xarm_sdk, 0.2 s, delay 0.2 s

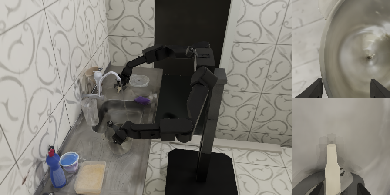R 633 -222 97, 43 -17 -89, 90 5 43, 29. L 488 470 150, 44 -30 -84, -38 -92 13, 43. Camera 161 1562 1226, 11 -82 -56, -99 -14 0
right.set_servo_cartesian([632.9, -221.8, 96.6, 154.1, 10.0, 88.6])
right.set_gripper_position(249)
left.set_servo_cartesian([488.4, 469.8, 150.4, 171.1, -31.5, -17.6])
left.set_gripper_position(369)

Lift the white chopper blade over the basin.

right.set_servo_cartesian([638.7, -227.2, 60.6, 155.6, 11.2, 88.7])
right.set_gripper_position(253)
left.set_servo_cartesian([485.7, 448.8, 205.1, 176.8, -29.2, -36.3])
left.set_gripper_position(383)
